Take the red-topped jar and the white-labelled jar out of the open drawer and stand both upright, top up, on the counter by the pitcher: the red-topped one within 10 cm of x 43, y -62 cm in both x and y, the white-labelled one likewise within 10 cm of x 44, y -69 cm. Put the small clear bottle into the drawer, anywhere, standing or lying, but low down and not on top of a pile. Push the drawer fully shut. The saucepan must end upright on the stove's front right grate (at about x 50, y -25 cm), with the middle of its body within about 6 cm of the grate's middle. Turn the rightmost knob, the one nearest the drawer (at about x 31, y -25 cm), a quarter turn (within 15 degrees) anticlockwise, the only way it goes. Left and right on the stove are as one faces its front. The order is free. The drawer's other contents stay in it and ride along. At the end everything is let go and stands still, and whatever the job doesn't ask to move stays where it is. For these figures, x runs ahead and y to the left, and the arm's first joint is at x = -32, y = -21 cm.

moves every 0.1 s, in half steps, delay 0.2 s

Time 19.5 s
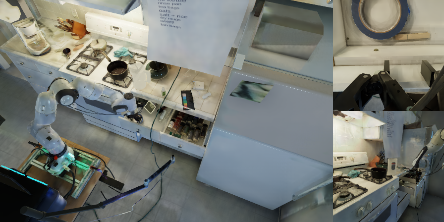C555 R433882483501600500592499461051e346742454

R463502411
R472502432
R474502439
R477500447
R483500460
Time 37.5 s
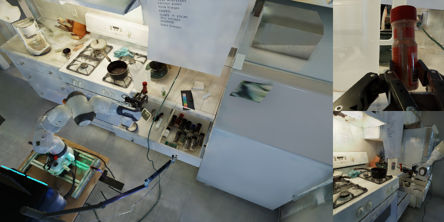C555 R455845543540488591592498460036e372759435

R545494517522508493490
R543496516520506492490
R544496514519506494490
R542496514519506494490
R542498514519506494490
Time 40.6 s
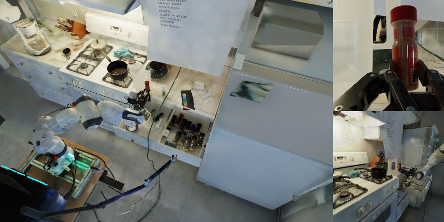C555 R460847548541471586590499457036e378774437

R500526506
R504526508
R505526508
R505526508
R507522509
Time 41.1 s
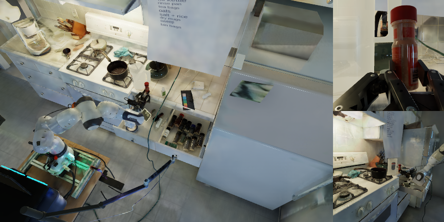C555 R459850547541472587590500457036e379775438

R507516509
R507512509
R507510509
R507510509
R507512509
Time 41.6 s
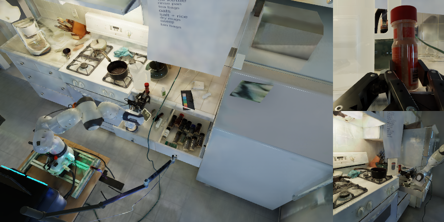C555 R459852547541472587590500457036e379776438

R506510507
R503506503
R502504501
hold
hold
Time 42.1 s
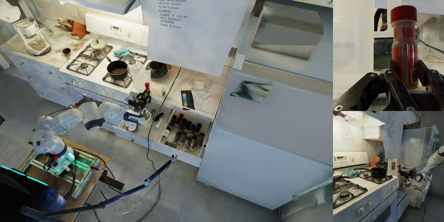C555 R460853549541470586590500457036e379779439

R498504499
R498504499
R498504499497502501520
R498504499497500501520
R498504499499500502520
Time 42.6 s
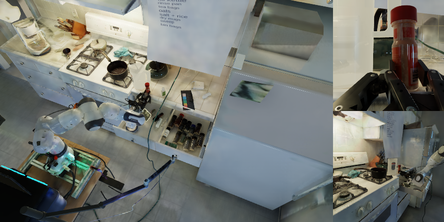C555 R460853549541470586590499457036e380779439

R498502499499500502514
R498498499499500502505
hold
R498496499
R498496499
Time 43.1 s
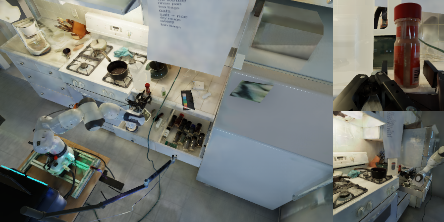C555 R460854549541471586590499457056e379778439

R498496499
R498494499
R500494500
R500494500
R493484489486500508500
R489476479474500514500
R484462462463502520500
R482450444457504522500
R483448425459506523500
R482454410461506524500
R511466414471508521500
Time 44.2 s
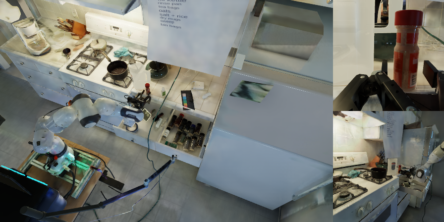C555 R459851546542491590590497457056e375766437

R536478426477506517500
R560488443484504513500
R574496457487502512500
R587500466488502510500
R593500473489502511500
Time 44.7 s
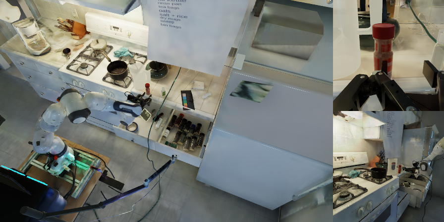C555 R463845532546513588589498454056e366750434

R575502488493502508500
R572508501495502507500
R567516510495500507500
R565520514495500507500
R556518515
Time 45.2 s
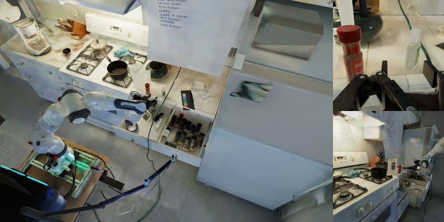C555 R475843525547522585588498452056e367751433

R549520523
R541520528
R537522533
R535522532
R534520530
